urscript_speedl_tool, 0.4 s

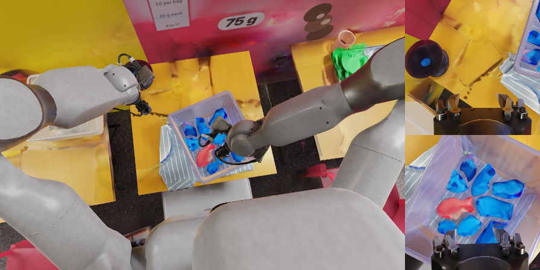R 80 931 178, -12 99 11, 60 -2 80, 68. L -225 882 331, -3 98 20, 66 17 -74, 68. Camera 1129, 0 97 23, 100 0 0

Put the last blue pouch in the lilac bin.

speedl(in_tool([-0.038, 0.016, -0.111, -0.09, -0.03, 0.00]), a=5) # right
rq_move(56) # right
speedl(in_tool([0.000, 0.000, 0.000, 0.00, 0.00, 0.00]), a=5) # left
rq_move(55) # left
